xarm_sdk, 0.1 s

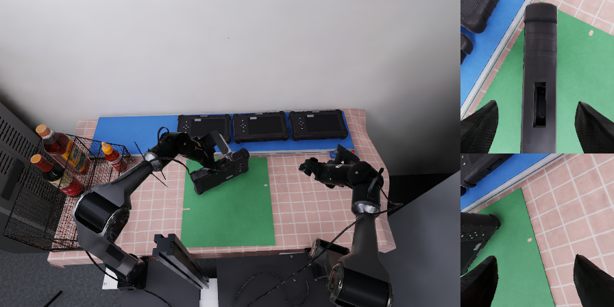R 236 -277 199, 49 32 -81, -29 -82 -50, 59. L 315 21 170, 23 -43 -87, -91 -42 -3, 61. Camera -140 -20 965, 51 -1 -86, -5 -100 -2
right.set_servo_cartesian([236.4, -276.6, 199.2, -148.5, -17.8, -30.5])
right.set_gripper_position(505)
left.set_servo_cartesian([315.5, 21.3, 169.8, -178.0, -29.3, -65.9])
left.set_gripper_position(522)

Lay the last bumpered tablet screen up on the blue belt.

right.set_servo_cartesian([236.1, -276.9, 199.0, -148.6, -17.8, -30.4])
right.set_gripper_position(514)
left.set_servo_cartesian([315.2, 21.4, 169.9, -178.1, -29.3, -65.9])
left.set_gripper_position(524)
